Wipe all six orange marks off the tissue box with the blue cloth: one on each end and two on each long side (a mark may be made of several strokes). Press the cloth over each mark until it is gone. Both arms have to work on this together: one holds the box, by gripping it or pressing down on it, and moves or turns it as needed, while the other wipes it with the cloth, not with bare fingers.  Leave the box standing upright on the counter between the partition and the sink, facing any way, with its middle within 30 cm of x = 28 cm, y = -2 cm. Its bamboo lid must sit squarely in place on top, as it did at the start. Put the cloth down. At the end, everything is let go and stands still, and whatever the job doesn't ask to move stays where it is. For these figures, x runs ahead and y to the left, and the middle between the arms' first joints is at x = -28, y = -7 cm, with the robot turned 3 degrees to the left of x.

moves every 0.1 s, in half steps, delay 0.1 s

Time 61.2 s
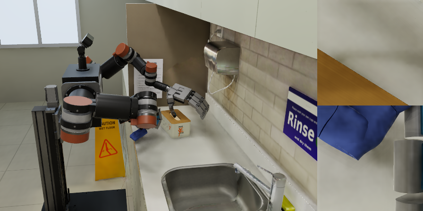C520 R482697689498600495412496452000e490620593 L541681712513592537599488493144e458610785

hold
hold
hold
hold
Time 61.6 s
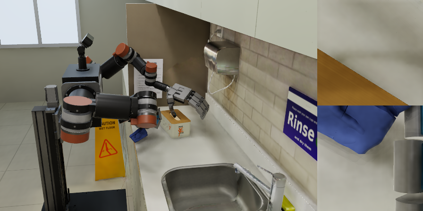C520 R482697688498600495412496452000e490619593 L541681712513592537599488493144e458610785

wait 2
R505500493
R510500485
R513500480
R515498478500498500500
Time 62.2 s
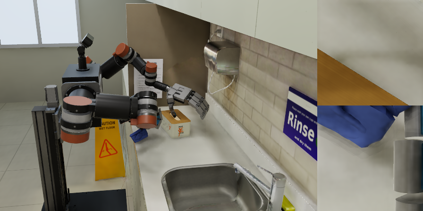C520 R483696686498600495412496452000e491619590 L541681712513592537599488493144e458610785

R515498480
R515498478
R515498478e498478484
R515500480500498500500e496476487
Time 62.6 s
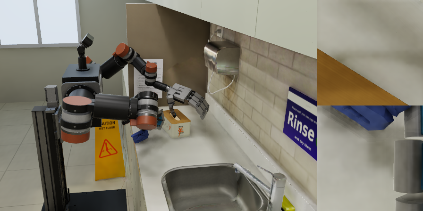C520 R486696681497600496413495451000e492617585 L541681712513592537599488493144e458610785

R515498480
R515498480
R513498482
R510498487
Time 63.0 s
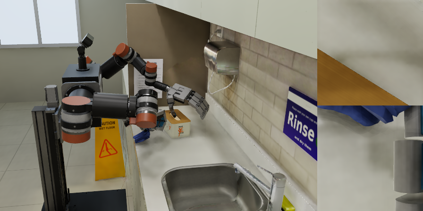C520 R489696677498600495413496451000e491613582 L541681712513592537599488493144e458610785

R510498489500498500500e495482495
R510496489e493478495
R512496490
R510496489500498500500
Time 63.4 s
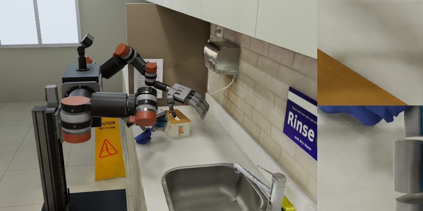C520 R491695675498600495414496450000e491611579 L541681712513592537599488493144e458610785

R509496491
R507496493
R505496495e493482505
R505496495e493480507
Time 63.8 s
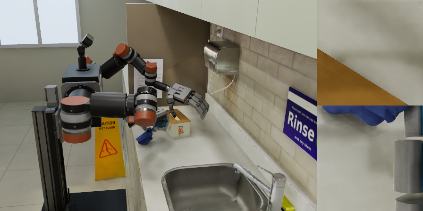C520 R493694674497600496414495449000e491610577 L541681712513592537599488493144e458610785

R507496495500498498500
R507498497
R507498495
R505498497500498500500e493484505
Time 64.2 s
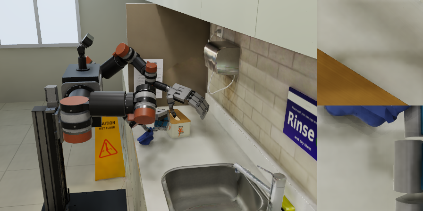C520 R494693672498600496414496448000e490607577 L541681712513592537599488493144e458610785

R503498496e493482509
R505498497
R504498499
R502498498
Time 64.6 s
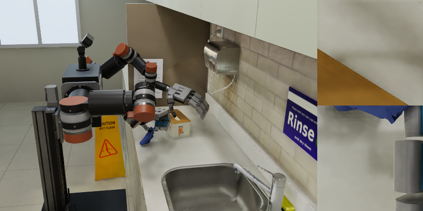C520 R495693672498600496415496448000e489605578 L541681712513592537599488493144e458610785

R502498498
R502498498
R503498496e493486507
R503498496e493484509
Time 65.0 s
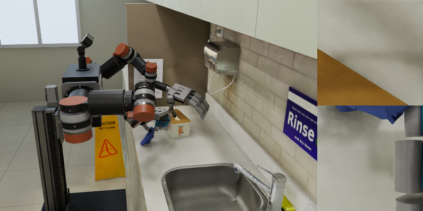C520 R495692671498600496415496448000e489605577 L541681712513592537599488493144e458610785

R505498497498498500500
R504498499
R504498499
R502498498
